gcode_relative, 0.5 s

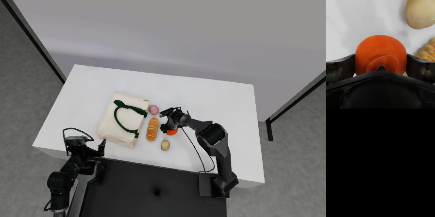R 304 -46 71, 13 6 -99, -45 89 0, 76. L 106 305 291, 84 -5 -54, 5 100 -1, 99. Camera -138 -23 1086, 49 3 -87, 11 -99 2

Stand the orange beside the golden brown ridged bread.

T1 G91 G1 X4.2 Y13.4 Z-13.6 A0.0 B0.4 C4.1 S56.8
